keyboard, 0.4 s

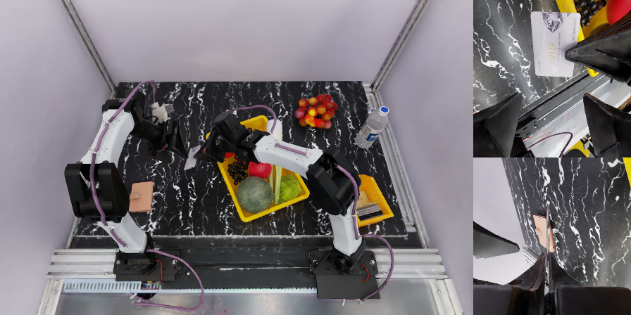R -136 822 489, -70 63 34, 63 77 -13, 2. L -201 792 469, 58 81 10, 81 -57 -11, 71. Camera 963, -1 86 50, 100 1 0

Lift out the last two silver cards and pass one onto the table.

R> f1 x2
